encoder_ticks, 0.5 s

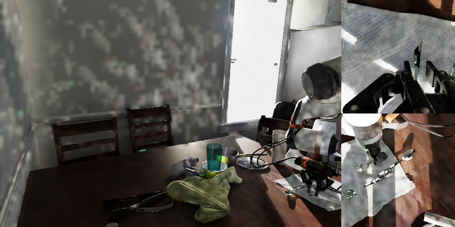R joints -42 44 -26 -111 34 147 17, 567 219 13, 0 0 -100, 29 96 0, 28. Camera -574 190 586, 78 59 -22, 60 -80 2
1567,2549,1757,789,2439,3719,2238,28

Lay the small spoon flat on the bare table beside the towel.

1580,2525,1744,771,2430,3714,2243,0
